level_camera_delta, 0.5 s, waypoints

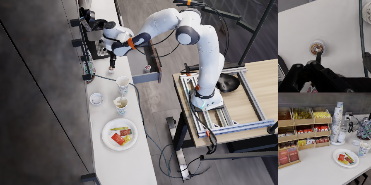R -172 1308 1122, -3 100 2, -9 2 -100, 75. Camera 1484, 0 83 56, 100 0 0

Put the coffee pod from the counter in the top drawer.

R468589559497502497501
